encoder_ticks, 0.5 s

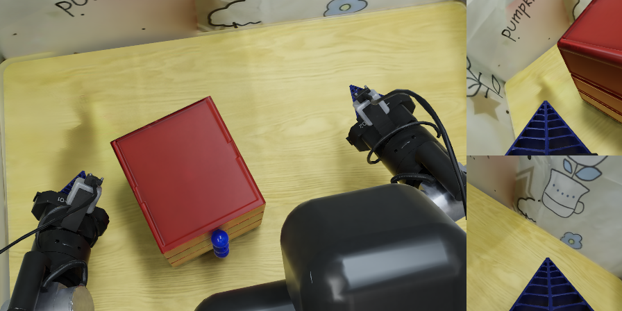R joints 11 -21 7 -138 -16 50 -108, 411 -187 194, 87 26 -42, 41 -85 32, 0. L joints 25 25 19 -136 52 48 138, 358 310 184, 84 -23 -49, -45 -80 -41, 0. Camera 48 109 1266, 26 -6 -96, -21 -98 0
2169,1809,2131,480,1864,2615,824,0,2332,2328,2268,505,2637,2592,3614,0

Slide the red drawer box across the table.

2235,1673,2232,574,1857,2297,682,0,2580,2569,2078,543,2650,2098,3806,0
